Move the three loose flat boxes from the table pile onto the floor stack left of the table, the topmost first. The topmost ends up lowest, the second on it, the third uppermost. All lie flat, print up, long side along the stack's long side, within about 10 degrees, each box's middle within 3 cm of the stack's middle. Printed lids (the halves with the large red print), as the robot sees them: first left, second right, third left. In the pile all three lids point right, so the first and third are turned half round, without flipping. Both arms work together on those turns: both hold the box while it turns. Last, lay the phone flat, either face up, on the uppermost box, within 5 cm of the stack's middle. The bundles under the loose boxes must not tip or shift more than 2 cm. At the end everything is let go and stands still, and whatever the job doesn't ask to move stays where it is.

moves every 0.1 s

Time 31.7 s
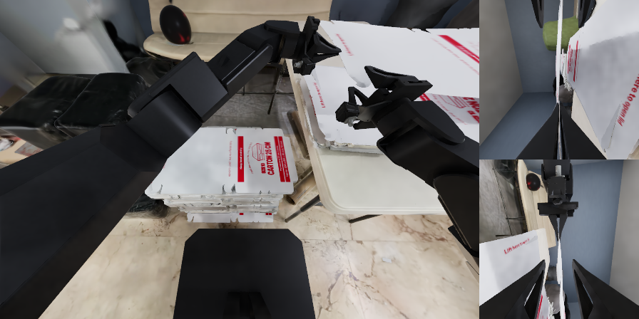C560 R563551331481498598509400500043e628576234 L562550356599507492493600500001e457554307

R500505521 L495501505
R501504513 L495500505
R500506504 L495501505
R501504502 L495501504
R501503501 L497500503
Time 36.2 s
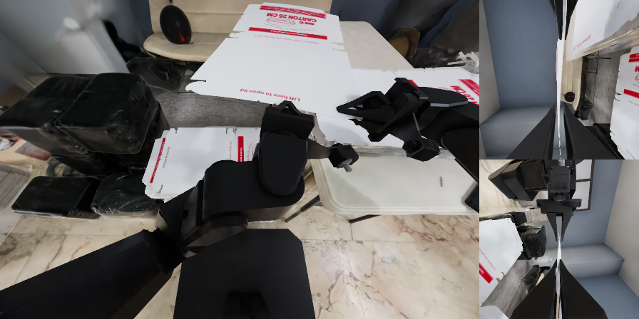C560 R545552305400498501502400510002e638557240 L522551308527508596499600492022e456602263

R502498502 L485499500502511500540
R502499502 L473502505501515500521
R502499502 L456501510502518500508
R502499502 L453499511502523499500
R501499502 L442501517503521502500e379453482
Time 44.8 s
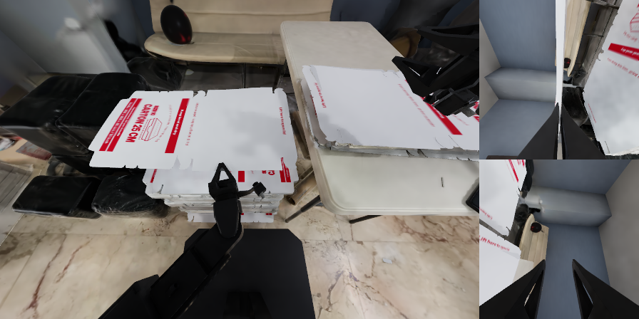C560 R575533325432494573497401490043e647517229 L487604303481502598510600500002e434608209

R535511452491524502500 L523573507496501503498
R529518456489520502500 L523574505496501503498
R519517470492514504500 L524568504497500503498
R510516479493508503500 L526564504498500503498
R504508489497504502500 L528557504498501503498
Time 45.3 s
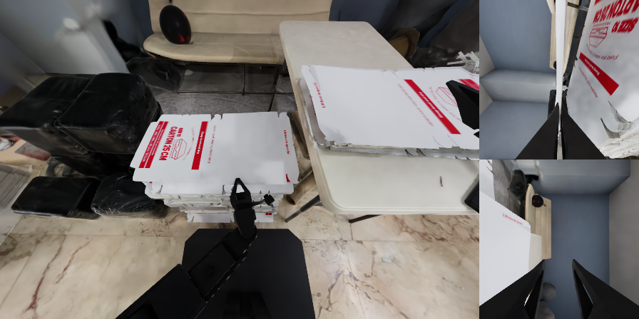C560 R589536311458499591500400499043e641486224 L499634303482504598510599497002e446611215

R499507493 L527555504498501504498
R498503497 L522548503499500503498
R497504497 L518545503498500503498
R498504498 L510533503498501503498e516500528
R498504497 L505525503498501503498e508500525
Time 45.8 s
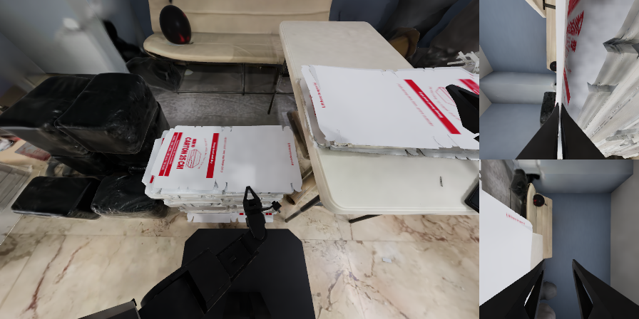C560 R589536310458499591500400500043e640485224 L509652303482505598508600497002e459612225

R499503498 L501513504
R498502499 L498509505
L499504504
L500502504
L499502504
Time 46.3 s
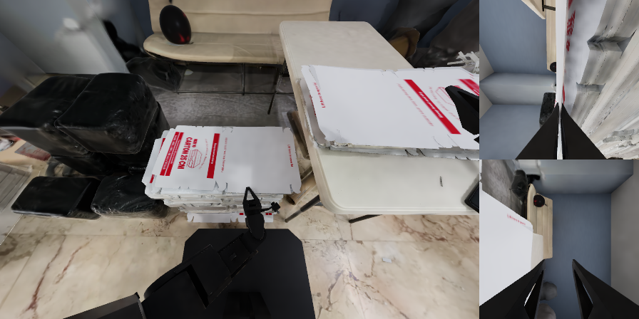C560 R589537309458500591500400500043e640485224 L509655303483505598507600497002e459612228

L499502504
L499502504
L499502503
L499501502
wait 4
L502501498500497500498
L505501496500495500498
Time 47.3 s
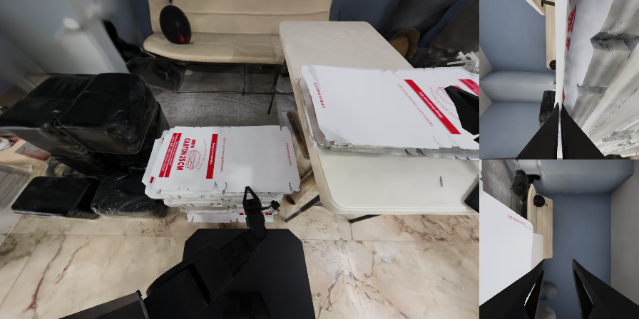C560 R589537309458500591500400500043e640485224 L509655304479505598508600496002e460611229

L507501496498498500522
L504500498496500500522
L498497498490500498516
L498495497485500496500e479502485
L496491494484500494500e477502487
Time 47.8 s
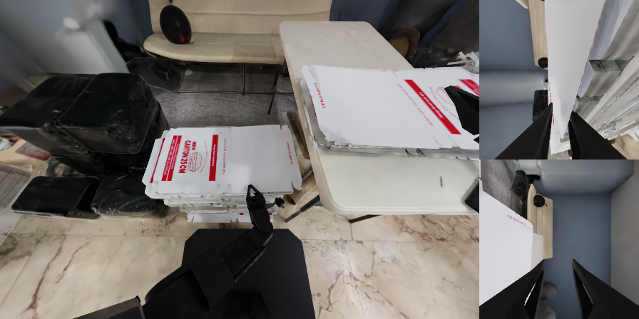C560 R589537309458500591500400500043e640485224 L511655305477525594511597477022e460612226

L497490493485501495500
L498490484490500495500
L502489480494499496500
L502495476497500498500
L501497474e492500487
